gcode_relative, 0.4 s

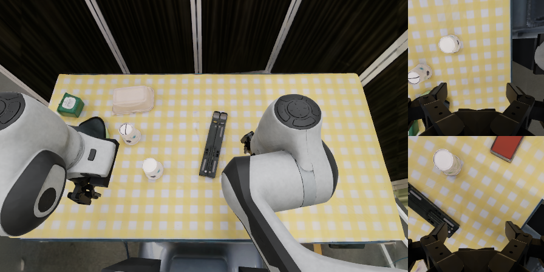R 402 -153 233, 1 -2 -100, -81 -58 0, 85. L 324 250 302, -3 2 -100, -100 3 3, 85. Camera 224 -20 867, 37 4 -93, 7 -100 -1

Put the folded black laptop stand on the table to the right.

T1 G91 G1 X59.4 Y66.6 Z-49.4 A0.4 B-0.2 C27.6 S85.0
